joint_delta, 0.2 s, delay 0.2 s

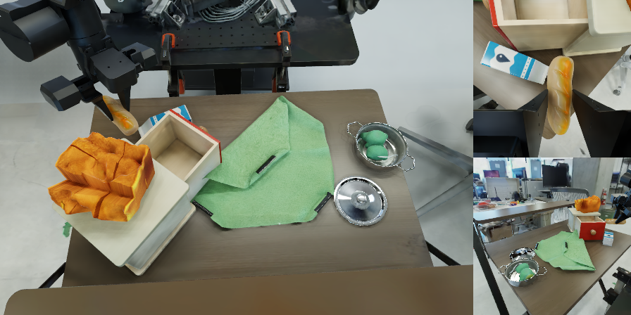R joints -27 125 94 -44 -14 -73, 439 -181 89, 33 10 -94, 71 -68 18, 26. Camera 776 36 563, -45 0 -89, 0 100 0

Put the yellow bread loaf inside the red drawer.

R511473505472503513490
